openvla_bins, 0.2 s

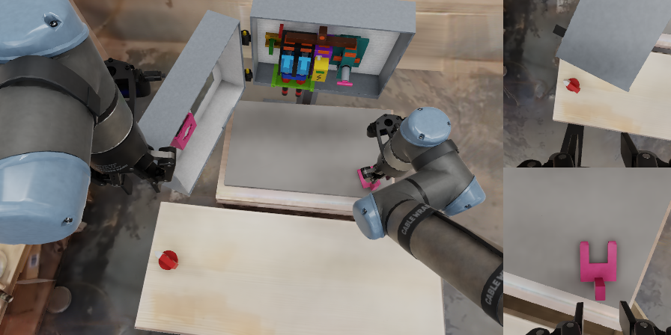R 335 25 923, 7 32 94, 97 -24 0, 36. L -169 28 550, 2 45 89, 100 -6 1, 42. Camera 1769, -3 -35 -94

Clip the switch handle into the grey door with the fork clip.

128 128 128 128 128 128 103 119 160 152 131 118 102 116
